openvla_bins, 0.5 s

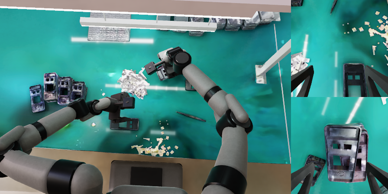R 105 -124 1147, 3 28 96, -39 -88 27, 75. L -59 58 1091, 71 24 66, -5 96 -29, 75. Camera 1169, 1 -31 -95

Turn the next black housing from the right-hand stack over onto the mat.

129 127 135 126 126 131 215 128 128 128 128 128 128 215
